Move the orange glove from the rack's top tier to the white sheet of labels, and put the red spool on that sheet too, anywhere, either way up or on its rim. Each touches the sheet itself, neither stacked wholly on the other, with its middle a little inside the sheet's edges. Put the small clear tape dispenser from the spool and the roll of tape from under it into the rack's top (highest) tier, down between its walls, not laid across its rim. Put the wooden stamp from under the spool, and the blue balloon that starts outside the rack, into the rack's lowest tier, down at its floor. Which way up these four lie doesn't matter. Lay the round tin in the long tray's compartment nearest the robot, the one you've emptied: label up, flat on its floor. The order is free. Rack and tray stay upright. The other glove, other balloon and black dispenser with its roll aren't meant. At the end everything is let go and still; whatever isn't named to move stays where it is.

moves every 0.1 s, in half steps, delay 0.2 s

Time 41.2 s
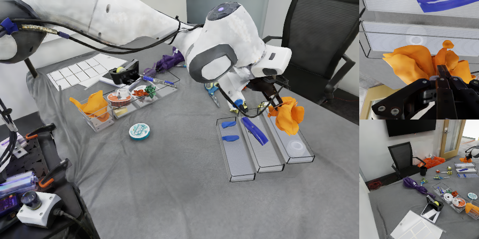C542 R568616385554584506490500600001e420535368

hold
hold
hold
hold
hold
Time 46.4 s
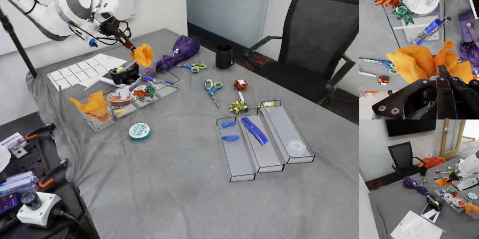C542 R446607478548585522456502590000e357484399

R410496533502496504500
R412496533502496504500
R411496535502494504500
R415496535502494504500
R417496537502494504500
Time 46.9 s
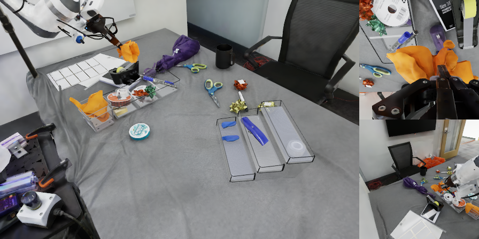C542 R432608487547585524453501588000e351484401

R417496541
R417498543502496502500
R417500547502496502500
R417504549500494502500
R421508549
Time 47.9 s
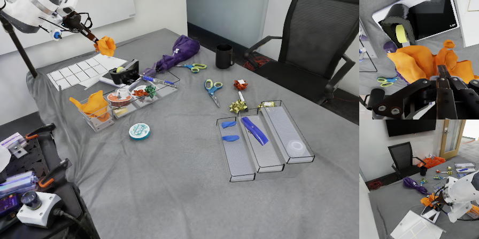C542 R399610508545585529445501584000e341486405

R429534551
R429540549500498502500
R431544549500498502500
R431548549500498502500
R433552549500498502500
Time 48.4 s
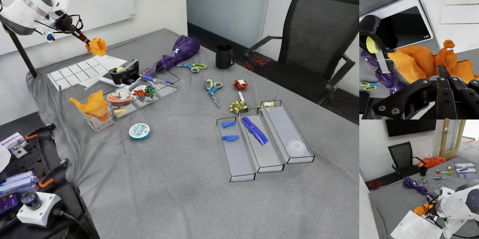C542 R385615518544584531442501581000e336491411

R433554549500498502500
R435554549500498502500
R439552547500498502500
R445548543
R455540537500500500500
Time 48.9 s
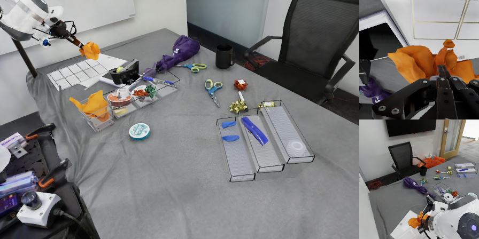C542 R372624527543584532439501579000e331498419

R464534531
R470528524502500502500
R480518516
R486518508
R490518506
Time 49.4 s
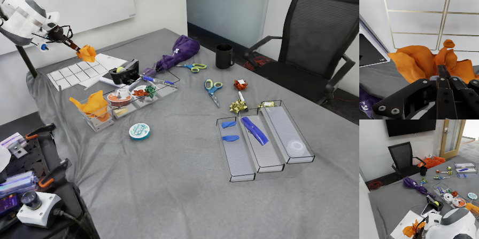C542 R365630533543584533437501578000e327504423

R490520504
R490522504
R488522504
R488522504
R488518502
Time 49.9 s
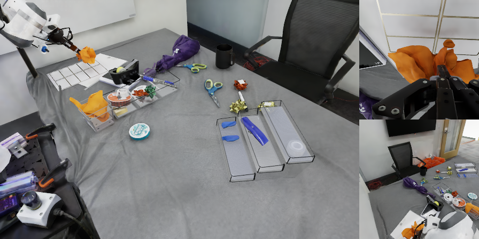C542 R364633534544584533437502578000e326507425

R492514502
R492508500
R494504498
R494504498
R494504498
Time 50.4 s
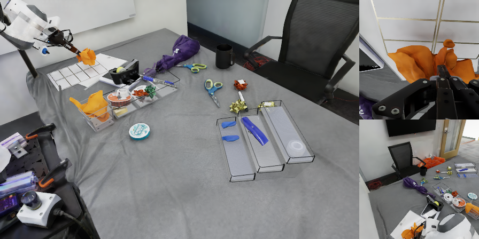C542 R363635535544584533437502578000e325508426

R494504496
R496502496
R498502496
R500502494
R500500494
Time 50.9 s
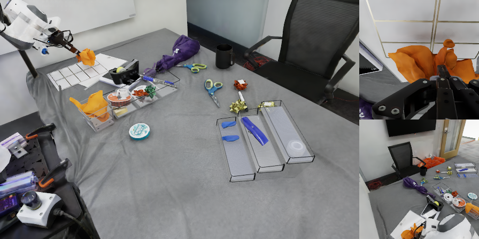C542 R362635535542584534439499579000e325509426

R500500494
R502498494
R502498496
R502496496
R500496498
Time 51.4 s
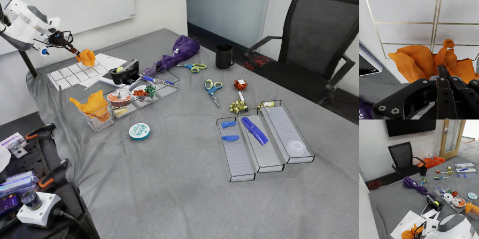C542 R362636535542584533438500579000e325509427

R500496498
R502494498
R502510506
R502524512
R502536512
R502546514
R502542516
R502540520
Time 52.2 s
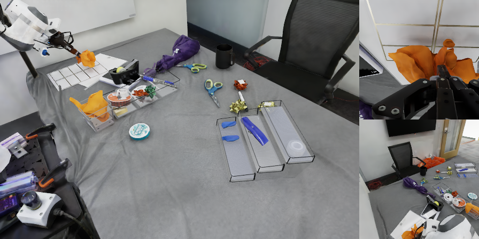C542 R362638534542585533438500578000e325510427

R502536522
R502536522
R502530522
R502530522
R502528520
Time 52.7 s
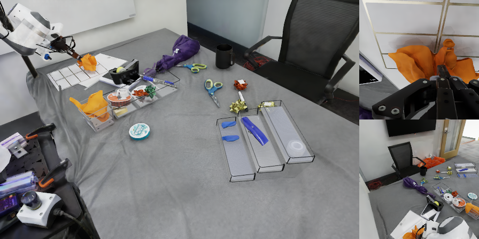C542 R362643533541585533437501578000e324513429

R502528520
R502526516
R502522514
R502518514
R502516514
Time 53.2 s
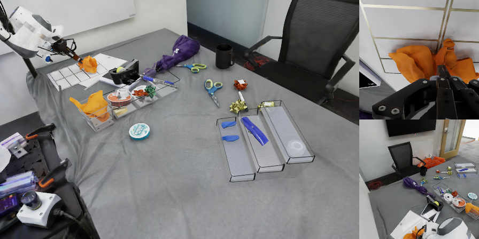C542 R362645533541585533437501577000e324514430

R502514516504504498519
R502512516504504498519
R502512516504504498516
R502512516504504498507
R502512514
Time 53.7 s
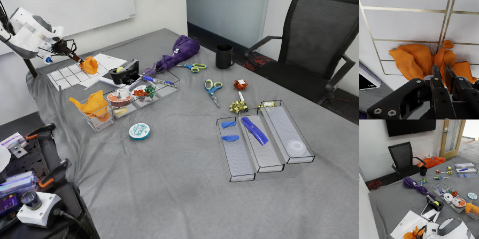C542 R362646533541585533437501577016e324515430

R504508512
R504504508
R502500504
hold
hold
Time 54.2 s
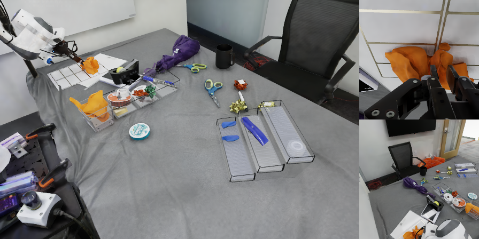C542 R362648535542585533438500579019e323517431

R500498498
hold
hold
hold
hold
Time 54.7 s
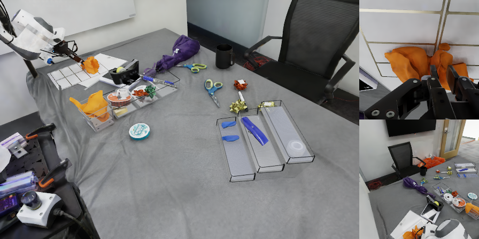C542 R362648535542584534438500578019e323517431

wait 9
R492482484
R484466472
R479432464
R475404456
R497404440498502504500
R519416424496504506500
R545446411496506508511
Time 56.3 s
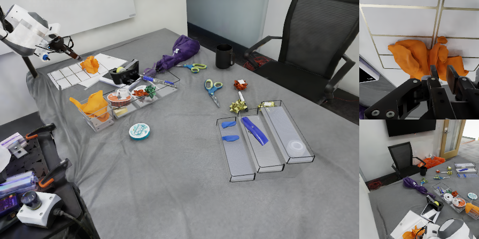C542 R360638534543583535438500578019e323510427

R559468403494506510511
R561484405496504510507
R559488411498502512500
R557488415498502512500
R557488419498502512500
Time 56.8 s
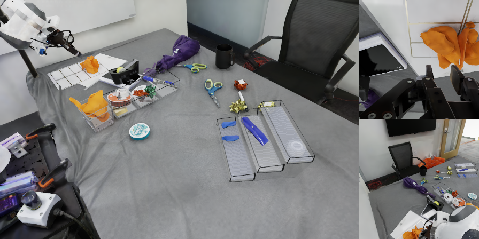C542 R371631520543585531442500582029e327499419

R555484421500500512500
R555484421500500512500
R555484423500498512500
R557484423500498510500
R557482423500498510500
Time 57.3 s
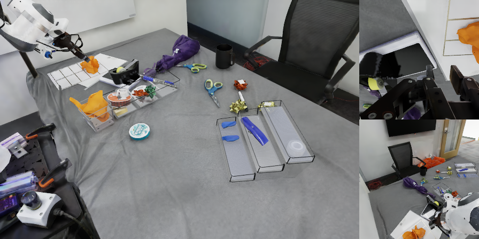C542 R384630506541587528447498585029e333494415

R557482425500500510500
R557482425500500512500
R557482427500498512500
R559480429500498510500
R557482429502498510500
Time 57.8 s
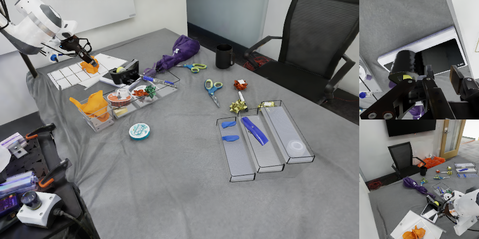C542 R397629493538589525450497587029e341490411

R555482431502498510500
R555484431502498510500
R557486431502500510500
R557486431502500510500
R555486433502500508500
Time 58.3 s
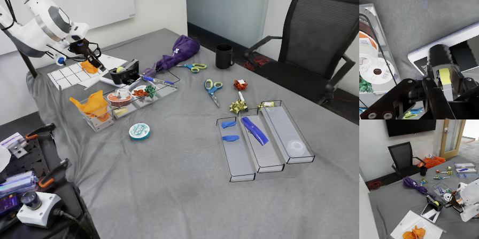C542 R409628480536591522454497589029e349487406

R557486435504500508500
R557488435504500508500
R557490437504500508500
R559490435504502508500
R561490435504502508500
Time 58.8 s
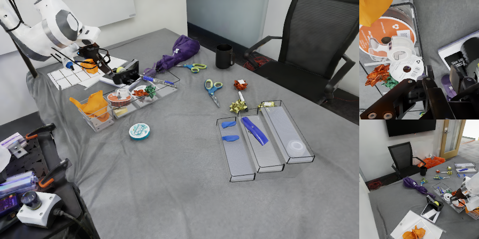C542 R421628467533592520457496590029e358485400

R561490437504502508500
R563490435502502506500
R563490433502502506500
R563492431500502506500
R563494429500504506500
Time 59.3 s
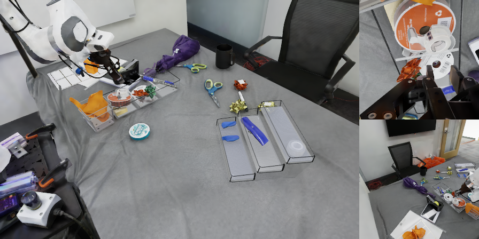C542 R435629454529594519461494592029e369484391

R565494427500504506500
R563494429498504506500
R565494431498504506500
R569494433498504504500
R573496435498504504500
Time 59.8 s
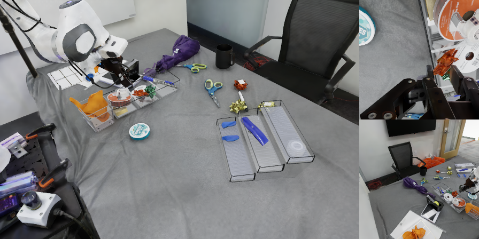C542 R447629440526595517465493593029e377484382

R575498437498504504500
R575502437500504506500
R577506441500504506500
R579510441500504506500
R579512441500504506500
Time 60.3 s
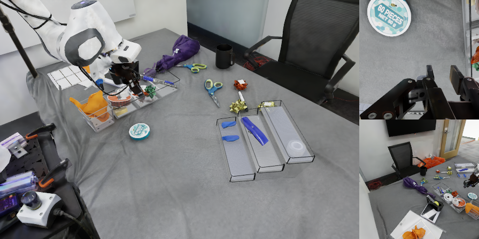C542 R459628426524596514469494595029e381485375

R579512443500504506500
R579512443502504506500
R581512443502506506500
R579512443502506506500
R581512443502504506500
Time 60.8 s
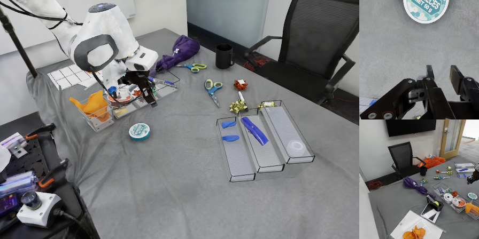C542 R472629413522597511473496596029e387487369

R581514443502504506500
R581514445502504506500
R581514445502504508500
R583514443504504508500
R583514443504506506500
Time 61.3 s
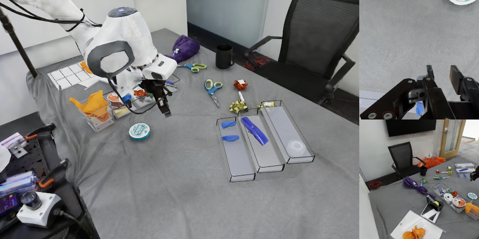C542 R483630401520598508477497597029e392490364

R585514443504506506500
R583516443504506506500
R583516443504504506500
R585518441502504506500
R585518439502504506500
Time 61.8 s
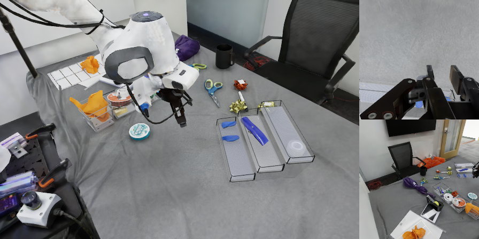C542 R497631388517598505483498599029e398496360

R585518439502504506500
R585520439504504504500
R587522437504504504500
R585522439504506504500
R587524439504506506500
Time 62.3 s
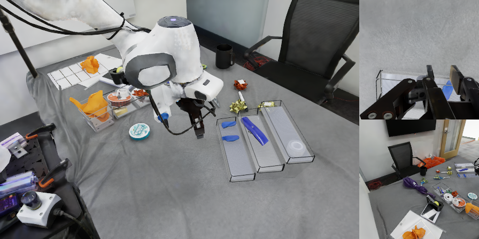C542 R510632375514599502487500599029e404503356

R587524439504504506500
R587526441504504504500
R589528441504504504500
R583528445506504504500
R577526451506502504500
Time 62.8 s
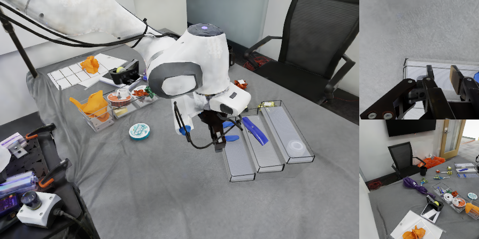C542 R521633363511599499492502600029e410511353

R569524461506502502500
R552522477506500500500
R544524485506500500500
R536526489508498502500
R534524489506498502500
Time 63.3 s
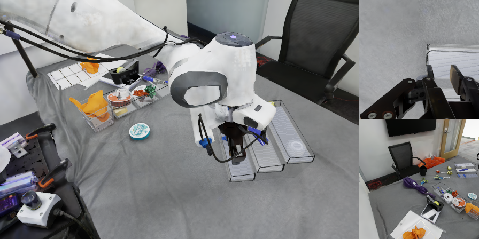C542 R532635353509600497496503600029e416522351

R532524488506498500500
R528524490506498500500
R526522492506498500500
R524522492506498500500
R522518496506496500500
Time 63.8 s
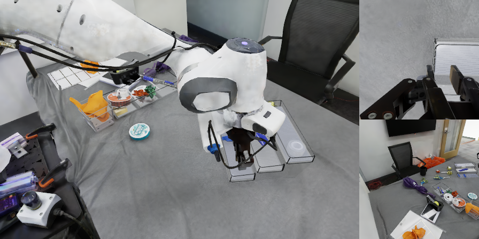C542 R535637350508600497497503600029e418528351

R518520500506496500500
R514520502506496500500
R510518506506496500500
R508516506506496500500
R508514506506496500500
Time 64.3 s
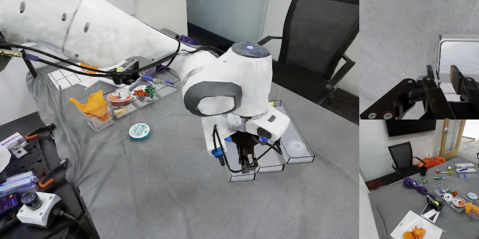C542 R537639349508600497497503600029e419531351

R508512506506496500500
R508512506506496500500
R506512504506496500500
R506508504
R504504502
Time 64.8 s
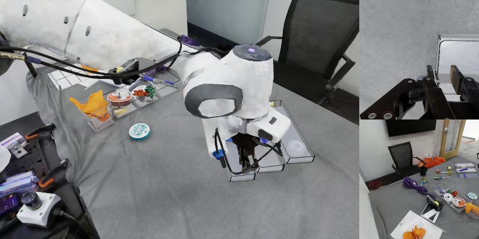C542 R537640349508600499496501600029e420533351

hold
hold
hold
hold
hold
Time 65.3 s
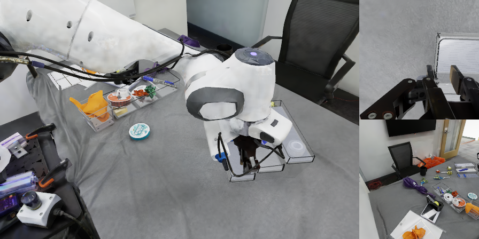C542 R538640350508600501495500600029e420535351

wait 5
R502520498
R506534498
R508538498
R512542500
R514538500
R516534500
R516524500
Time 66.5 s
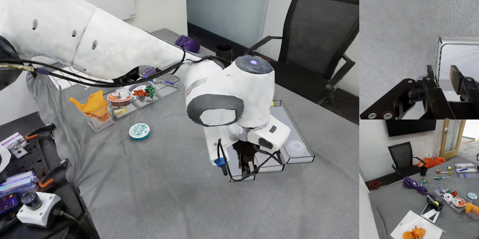C542 R538645349507600501495500600029e421537351

R516522500
R516520500
R514520498
R512518498
R512518498
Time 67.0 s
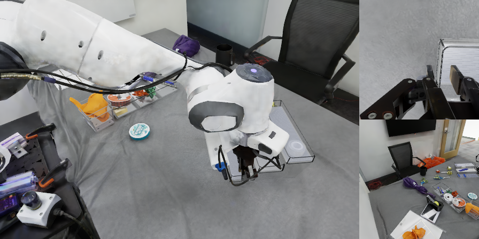C542 R538650350507600501496500600029e422541351

R512516498
R514514500
R514512500
R514510500498500496470
R514508498498500496470
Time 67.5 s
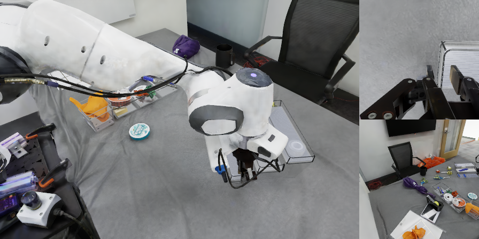C542 R538652350506600501496499600029e422543351

R514506498498500496474
R512504498498500496484
R510504498500500496494
R510504498
R510504498
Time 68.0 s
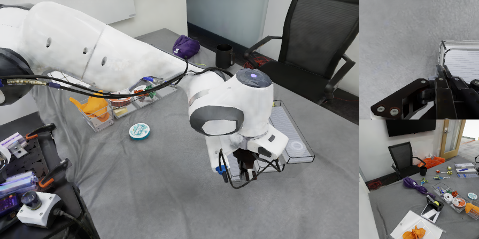C542 R538652350506600500495500600003e422544352

R510504498
R508504500
R506504500
R504504500
R502504500
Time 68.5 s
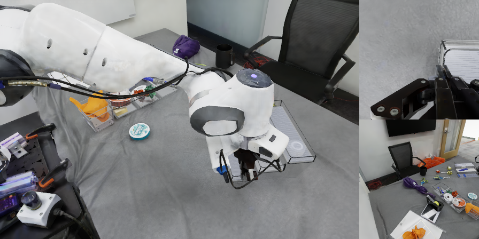C542 R539652350507600500495500600003e422545352

R502504500
R502504500
R500504500
R500504500
R500504500
R498504500
